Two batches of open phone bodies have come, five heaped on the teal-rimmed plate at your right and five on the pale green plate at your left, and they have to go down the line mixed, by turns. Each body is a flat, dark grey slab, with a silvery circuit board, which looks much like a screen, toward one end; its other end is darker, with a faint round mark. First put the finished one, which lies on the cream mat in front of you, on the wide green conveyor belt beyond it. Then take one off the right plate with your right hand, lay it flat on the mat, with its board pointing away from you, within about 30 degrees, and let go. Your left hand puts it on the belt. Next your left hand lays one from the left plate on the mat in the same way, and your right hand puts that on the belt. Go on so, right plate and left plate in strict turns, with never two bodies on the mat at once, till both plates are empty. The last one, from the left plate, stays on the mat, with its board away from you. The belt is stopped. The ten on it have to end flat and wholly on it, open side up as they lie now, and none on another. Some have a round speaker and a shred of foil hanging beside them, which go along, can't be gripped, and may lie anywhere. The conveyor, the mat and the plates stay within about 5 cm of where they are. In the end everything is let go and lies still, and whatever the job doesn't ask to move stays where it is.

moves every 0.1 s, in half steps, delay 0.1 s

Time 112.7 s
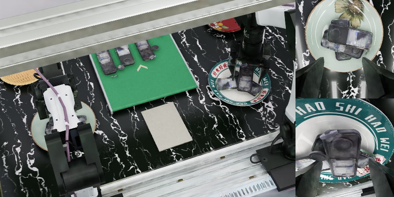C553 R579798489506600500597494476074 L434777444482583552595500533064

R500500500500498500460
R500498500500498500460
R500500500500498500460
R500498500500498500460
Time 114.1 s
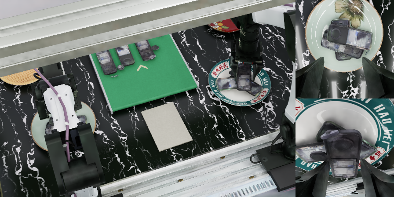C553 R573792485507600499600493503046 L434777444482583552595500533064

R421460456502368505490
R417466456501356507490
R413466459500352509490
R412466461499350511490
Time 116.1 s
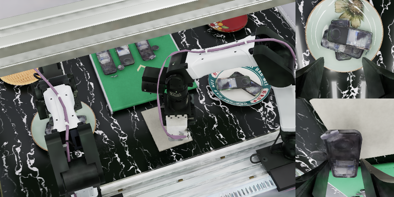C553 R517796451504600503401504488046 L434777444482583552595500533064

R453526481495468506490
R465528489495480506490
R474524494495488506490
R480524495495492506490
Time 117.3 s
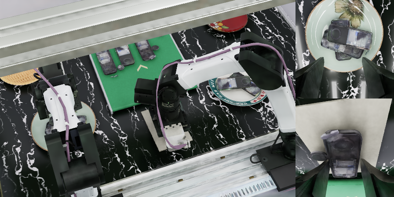C553 R512803450501600503403502477046 L434777444482583552595500533064

R499504493495498502490
R501502494
R500502496
hold
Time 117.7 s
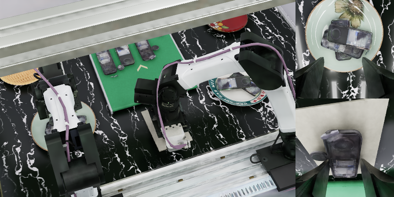C553 R512803449501600501403501476046 L434777444482583552595500533064

hold
hold
hold
R501500503501500498518 L500500500502500501514
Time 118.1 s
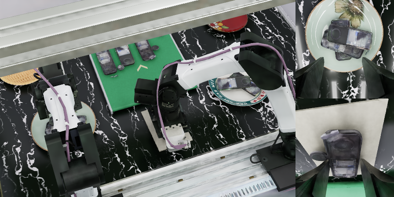C553 R512803449501600500403501476046 L434776444482583552595500533066

R501498503500500500518 L500500500500500500514
R501494503500500500518 L500500500500500500511
R501492503
R501476503
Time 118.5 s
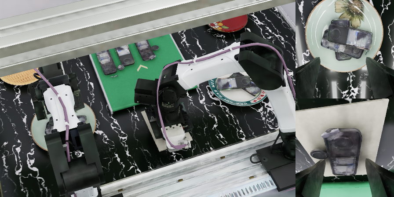C553 R512803449501600500403501476064 L434776444482583552595500533078

R501460503
R506436505498508499500
R507414508497516501500
R522404518494542504500
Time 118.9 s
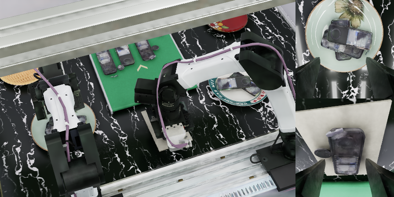C553 R513801448504600500403503476064 L434776444482583552595500533078

R543402526489566504500
R571412542482600504500
R589422551478626504500
R596432550475640510500 L515502501
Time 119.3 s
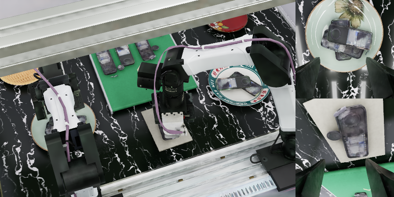C553 R521790456499600492402501519064 L434776444482583552595500533078

R601438544473648513500 L530504504
R605448537473650518500 L569508505
R596454537476650521500 L604512507502502501500
R586460538479650528500 L639520505
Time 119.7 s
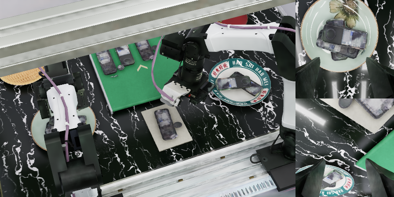C553 R539783463486598487438501578064 L445777446484583553596501528078

R576466545486650533500 L655524499503496499500
R574472548491650536500 L658528501503490499500
R569474555499650538500 L655536504502486501500
R566474560505648538500 L649548505501484503500
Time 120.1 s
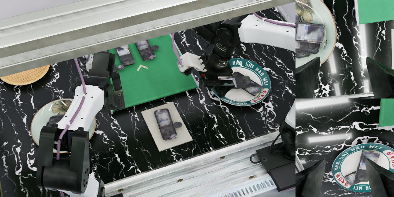C553 R553782469471596498496501600064 L470780446489583554598500521078

R565474566512648539500 L651542515504482502500
R569474572519648534500 L650530526512482499500
R574476580525650530500 L651526533514484498500
R566478578528636525500 L627528528514484498500
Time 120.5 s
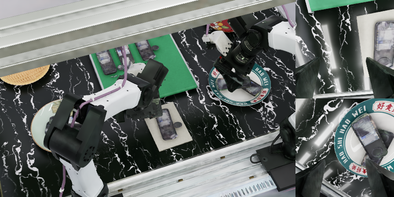C553 R567780475468591528566500575064 L498790447488585552598502520078

R561482575528622521500 L606532522512486499500
R543484566526592515500 L563524516512486499500
R530486555523570512500 L536516513511488501500
R518484545520546510500 L513504511511490501500
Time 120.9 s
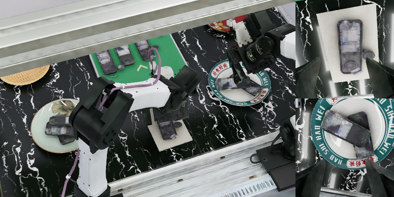C553 R573781480478588543589500545064 L509795448487584553597501522078

R511482537518530509500 L504496511508492502500
R505478534517520506500 L503494508507494504500
R504480531515516505500 L502494505507496504500
R504480529513514504500 L500496504504496504500
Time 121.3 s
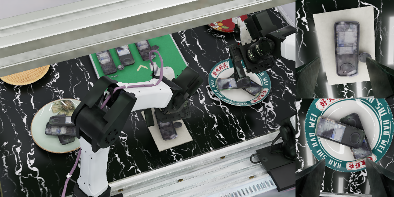C553 R574781481481586547593500538064 L510795449487583554597500525078

R503480526513512504500 L499496502504498504500
R504482524512510504500 L499498502504498504500
R502484519510508503500
R501490512506504501500
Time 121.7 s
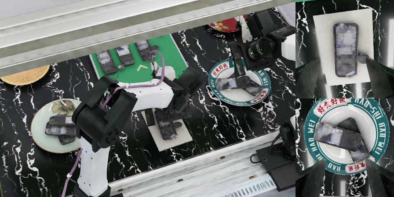C553 R574780484482584551594500534064 L510794450485582556597500525078

R499494506
R499496502
hold
hold
